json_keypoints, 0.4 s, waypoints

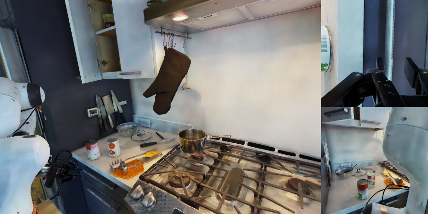R 344 430 -54, 83 -25 -49, -51 -2 -86, 32. Camera 0 -563 563, 76 61 -25, 61 -79 -8
{"arm": {"points": [244.2, 459.2, 5.4, 357.6, 430.3, -31.6, 331.1, 429.4, -76.1]}}

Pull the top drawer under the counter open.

{"arm": {"points": [284.4, 451.6, -24.7, 396.9, 422.0, -63.8, 369.6, 421.7, -107.9]}}
